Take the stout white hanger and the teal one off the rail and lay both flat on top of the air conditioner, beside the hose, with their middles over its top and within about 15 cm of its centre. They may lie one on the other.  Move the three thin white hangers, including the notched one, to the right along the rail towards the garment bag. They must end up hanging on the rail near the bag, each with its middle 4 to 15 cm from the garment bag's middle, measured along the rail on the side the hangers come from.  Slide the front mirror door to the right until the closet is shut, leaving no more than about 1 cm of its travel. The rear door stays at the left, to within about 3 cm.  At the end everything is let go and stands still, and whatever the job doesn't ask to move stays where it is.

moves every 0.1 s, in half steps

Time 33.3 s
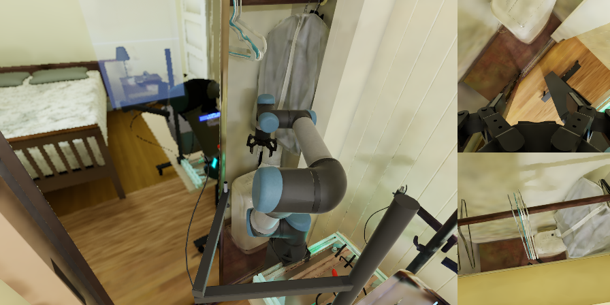C534 R541660478500600503594501467085

R497496512504498495460
R493492525508496492460
R481482562519492482460
R471474595528488471490
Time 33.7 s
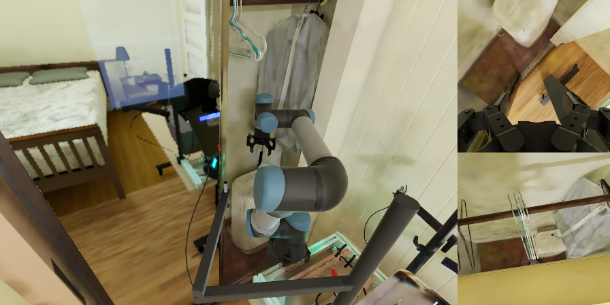C534 R540659481504600506595499468069

R457454636550488465460
R443438669570490461462
R437422678589500472476
R434408674602508486479
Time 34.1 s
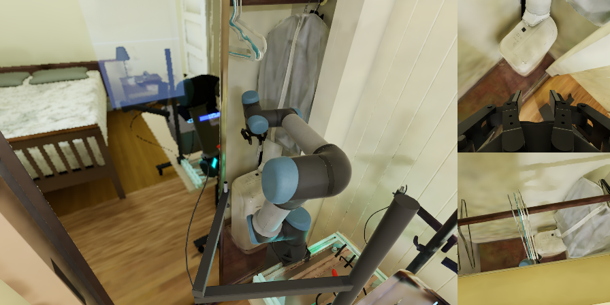C534 R534652500517593532595492471034

R445398649608516504484
R457392623609520520495
R475386592610520533500
R487384569608518543500
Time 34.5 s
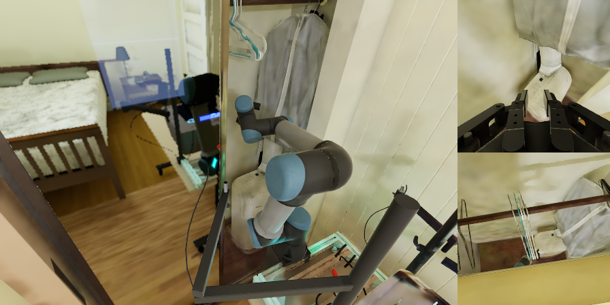C534 R529639516517570569593513465024

R500380544605514549500
R511376525606510553500
R517370505603502554500
R522366490603496554500
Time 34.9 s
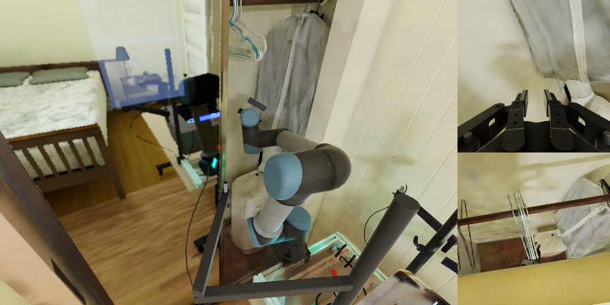C534 R529624521509537593585546474024

R526362472605488550500
R526358457604482546500
R527352438607476534500
R530346422610474524500
